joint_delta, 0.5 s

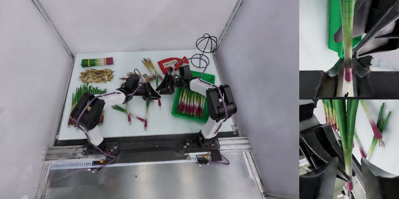R joints 15 101 58 -7 -56 42, 316 -62 129, 14 89 -43, 1 -43 -90, 42. L joints -36 101 54 14 38 -64, 273 -52 129, 17 -89 -43, 1 -43 90, 13. Camera -169 13 963, 45 -1 -89, -5 -100 -1

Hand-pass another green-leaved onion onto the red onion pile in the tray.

R502501504504501499500 L500500500500500500499
